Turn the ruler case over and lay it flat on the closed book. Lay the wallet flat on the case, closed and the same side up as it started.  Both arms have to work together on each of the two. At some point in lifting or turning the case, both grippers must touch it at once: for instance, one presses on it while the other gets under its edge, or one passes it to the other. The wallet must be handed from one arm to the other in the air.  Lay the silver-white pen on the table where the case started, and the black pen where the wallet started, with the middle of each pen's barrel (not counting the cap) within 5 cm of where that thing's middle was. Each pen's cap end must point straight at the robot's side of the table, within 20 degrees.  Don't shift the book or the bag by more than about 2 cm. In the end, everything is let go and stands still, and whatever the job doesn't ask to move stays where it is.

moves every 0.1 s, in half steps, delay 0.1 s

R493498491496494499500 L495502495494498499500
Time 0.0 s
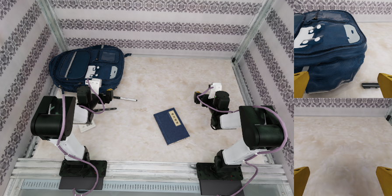C556 R585698395500539592600500500093 L443699398518538591598496482093

R484494482494486497500 L490504489486494498500
R458512443473464492500 L477528463457486498500
R433528408456442488500 L464544438435478495500
R421526387450432484500 L451532432427470494500
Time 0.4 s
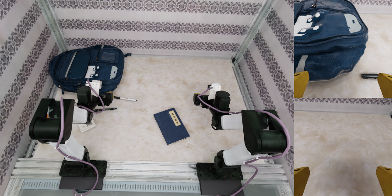C556 R582698392494545589600499507093 L442703394517549586599493485093

R418526380448428485500 L446524430425468494500
R422512379450428484500 L445514422423466494500
R419488388456424486500 L445506417421464494500
R415468392460422487500 L444496411417462495500
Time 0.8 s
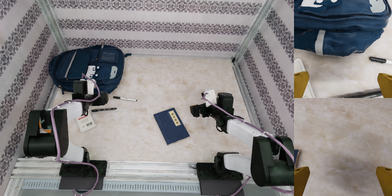C556 R573699376473564572593496538093 L435704387508574567599488502093

R417462388462422487500 L441490405413462495500
R421462393464428489500 L441490403410460494500
R428460401468434490500 L440498399406460494500
R442462431479450493500 L445502404408462494500
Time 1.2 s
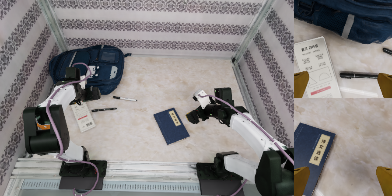C556 R561693364457576548574498568093 L426699381501592539597489524093

R454462456490464497500 L448494414416466493500
R472476473492478499500 L456492441439474496500
R482484482494486501500 L465492462457480498500
R488486487496490503500 L482494468472488500500
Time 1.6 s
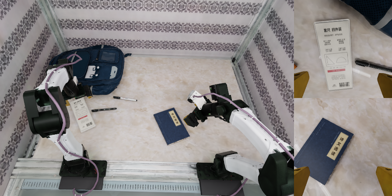C556 R556690359453580537562500579093 L417698376500600509591496541093

R489484489499492504500 L492496473480492501500
R487482492499492504500 L496496472484494500500
R487482494499492504500 L497494476486496500500
R489484495501494504500 L495494478488496502500
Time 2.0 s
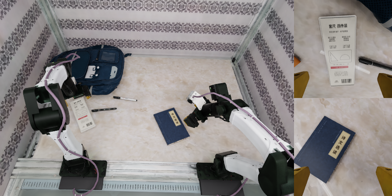C556 R555689358452581535560501580093 L416698375501600503590498543093

R492490497 L495494480488496502500
R496498497 L496496484490496501500
L496498486492498501500
L499500490
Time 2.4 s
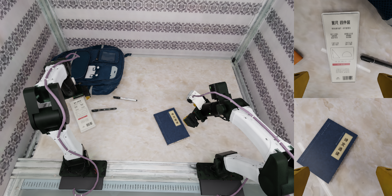C556 R554688357450580534559502581093 L416698373500600500589500545093

L499500494
hold
hold
hold
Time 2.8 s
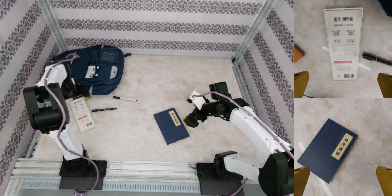C556 R554688357450580534558502581093 L416698372500600498589501545093

hold
L497524510502498500500
L494546517504494499500
L490576532508490501500
L487600540514488502500
L492598529512492502500
L495584521510496503500
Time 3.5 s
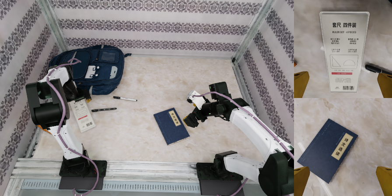C556 R554688357450580534558502581093 L415708374500600497587501548093

L496560515508498501500
L497548510506500501500
L501540504
L502536498
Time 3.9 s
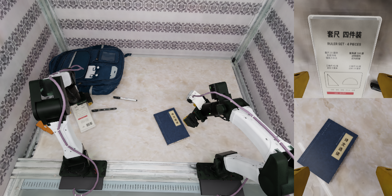C556 R554688357450580534558502581093 L414717375500600499587501549093

L503526496500500500500
L503518496498500498500
L502514498
L502510498
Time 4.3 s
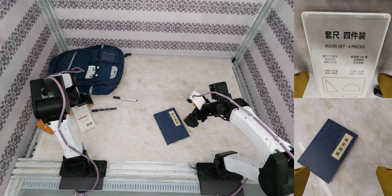C556 R554688357450580534558502581093 L414719375500600498587501549093

L502508500
L502506500
L502506500
L502506500
L502506500
L502506500
L502506498
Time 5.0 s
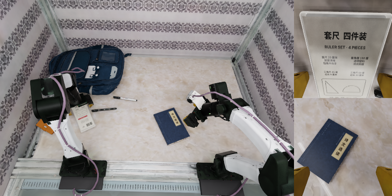C556 R554688357450580534558502581093 L414720375500600498587501549093

L501504496
L501504496
L502502498
L502502498
L502502498500500500471
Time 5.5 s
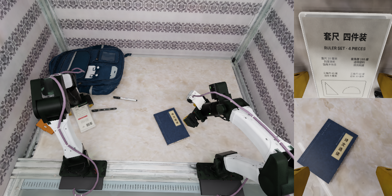C556 R554688357450580534558502581093 L414720375500600498587501550093

L502502498500500500471
L501502496500500500485
L501502496500500500487
L501502496498500500487
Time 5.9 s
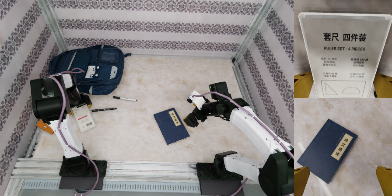C556 R554688358450580534558502581093 L414720375500600498587501550078

L501502496498500500487
R492498503499502510500 L501486496
R484498504500506518500 L501470496
R453472522503510554500 L514424486497500494490
R424450534506514588500 L525380477494500489490
R415456527499508601500 L550334499519502479490
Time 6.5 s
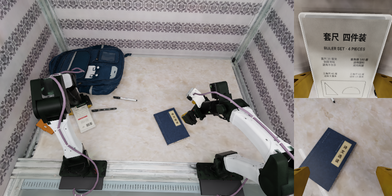C556 R550685361442572539560506580093 L415718374501600496587501550078

R418458523493502602500 L571308533549504471490
R428460518490492592500 L605332545571508460490
R435468513487484582500 L631368547582514451490
R440476506483476573500 L650404535581522443490
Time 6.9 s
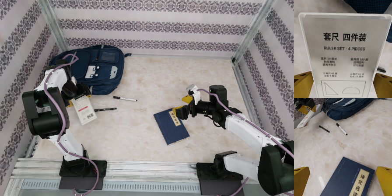C556 R539681365418541539554534577093 L422696377511598518586482547078

R445478497482470565500 L656420532581528439490
R444478491479464557500 L650410539583534439490
R444480485477458553500 L649396543589540438490
R442490486474452544500 L647386541589546438490
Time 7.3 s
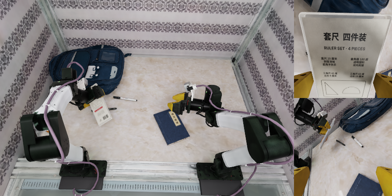C556 R530680368405518527532556576093 L443693376538582542581448528078

R442494489473450538500 L648382535589552438490
R456492500481462527500 L645380527585560440490
R468500500488474516500 L644376519585564442490
R485502492493484509500 L639376512581568445490
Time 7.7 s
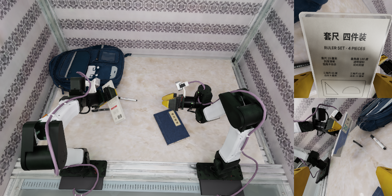C556 R521682370400503507507571571093 L463688377567554551565424495078

R495506491495490505500 L635388502576572450490
R499512490494494501500 L632398493570576452490
R501514492494496499500 L629400485569580457490
R501516492492496499500 L623408482565578461490
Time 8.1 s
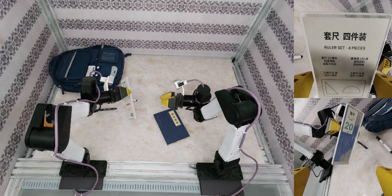C556 R520681370400500503502570571093 L483684379590525536539416462079

R501516494492496499500 L617410487562576464490
R501516494492498499500 L593414498555558471490
R499512496 L571430501544542478490
R500506498 L540440497534526485490
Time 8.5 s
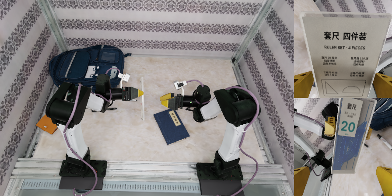C556 R520682370400500501501572570093 L498682379599509511514418444079

R500506498 L524448497529518488490
R502506498 L514452496525514491490
R502504498 L512456496523512493490
R502504498 L512458498521510493490
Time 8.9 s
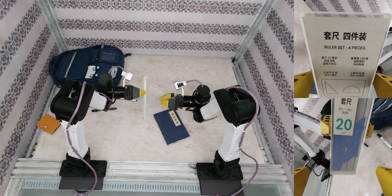C556 R520682370400500501501573569093 L502680379600505504506422438079

R499504496 L512458500521508493490
R502502498 L510464499517508494490
R502504498 L508478497512506496490
R500504498 L504490497
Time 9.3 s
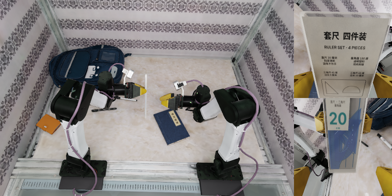C556 R520682370400500501501572569093 L503675379600502501502427432079

R500504498
R500502498
hold
hold
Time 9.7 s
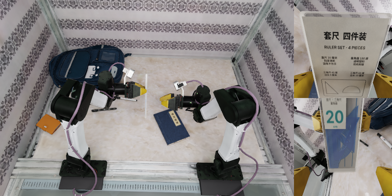C556 R520682369400500501501573569093 L503675378600501499501428431079

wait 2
R484502502
R468504504498502498500
R447506509496504497500
R434506521496508497500
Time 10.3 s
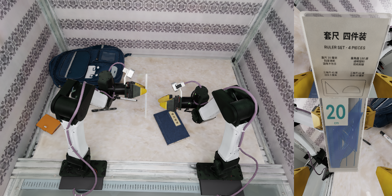C556 R517683367400500499499574568093 L503674378600501499500428431079

R435502529499510496500
R444500532502510498500
R460498530504510497500
R467498527504508499500
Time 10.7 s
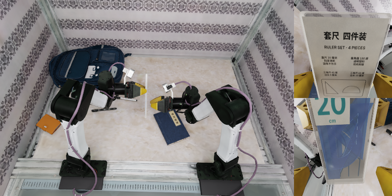C556 R507684366400502498500575566093 L503674378600501499500428431079

R473496524504508499500
R477494523506506499500
R480486519508504501500
R484482516513502504500
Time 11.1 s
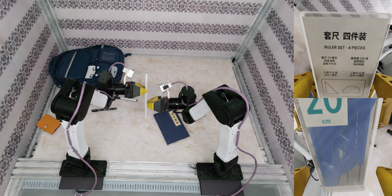C556 R504685366400502498501576565093 L503674378600501499500428431079

R488484516511502505500
R490484517510502503500
R492482519511504505500
R492478519513504504500
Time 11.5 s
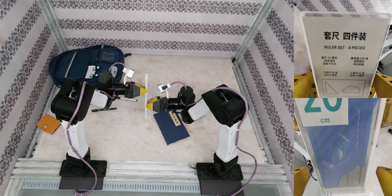C556 R503685366400502498500576565093 L503675378600501499501427431079

R492480519511504505500
R492480519511504505500
R494484515510504503500
R497490508508502501500
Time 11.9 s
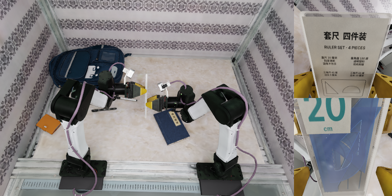C556 R502684368400501498500574567093 L503675378600501499501427431079

R499496504
R498496502
hold
hold
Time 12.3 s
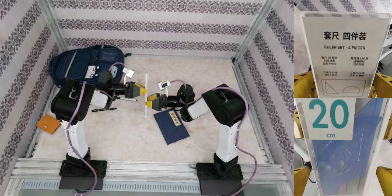C556 R502683369400501499500572570093 L503675378600501499501427431079

hold
hold
R500500500498500500471
R500500500498500500471
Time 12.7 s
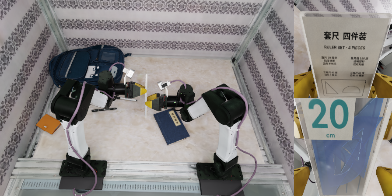C556 R502683369400501499500572570087 L503675378600501499501427431079

R500500500498500500485
R500500500498500500486
R500500500498500500486
R500500500498500500486
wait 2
L500498500500500500515
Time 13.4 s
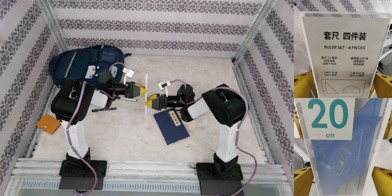C556 R502683369400501499500572570079 L503675378600501499501427431079

L500498500500500500515
L500498500500500500512
hold
hold
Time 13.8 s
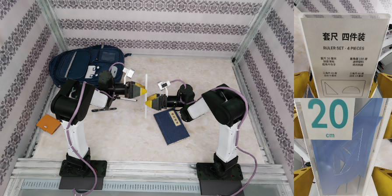C556 R502683369400501499500572569079 L503674379600501499501427431092

hold
L475504497498498500500
L451508496496498501500
R520500499 L418524487487494506500
R538502499500500498490 L388536476479490511500
R563520490494500485490 L393536472480484515500
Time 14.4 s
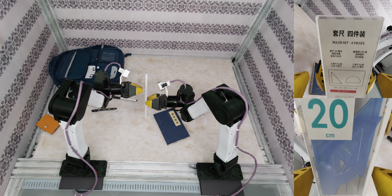C556 R502683369400501499500572569079 L496676380600503503504426433093

R586540479486500474490 L412536473484478518500
R583538469485500466490 L419548466479468525500
R566536463487500463490 L414562463472458532500
R551538457487500459490 L394574460467442539500
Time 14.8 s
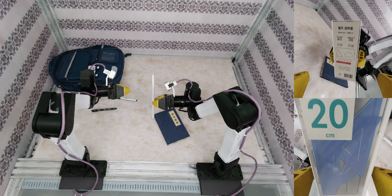C556 R512685370401512503511575566079 L481675378598511517520425437093

R546546454484502454490 L379582457463432543500
R549548459483506448490 L373586452459428544500
R552542463482508442490 L373586452459426544500
R560536462483510434490 L372584450459426544500
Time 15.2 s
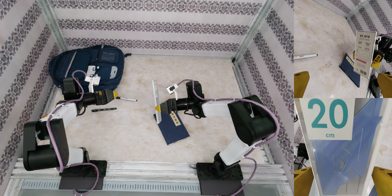C556 R517690364406533504529574560079 L462679374582531548553428456093

R567536455482510426490 L370584449459424542500
R574536448481512418490 L368580451461424541500
R575534442480512412490 L364578451463422539500
R577530441480514410490 L362574450465420539500
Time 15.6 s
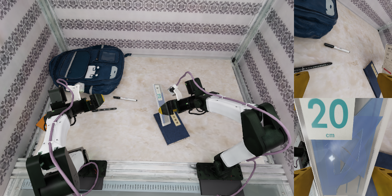C556 R524693362423564508558563553079 L442684368549552570579439490093

R581524443480516410490 L358570450467418541500
R584520447480518412490 L358564450469416538500
R586518446480522412490 L354560451471414538500
R577520454481522416490 L350554449473410538500
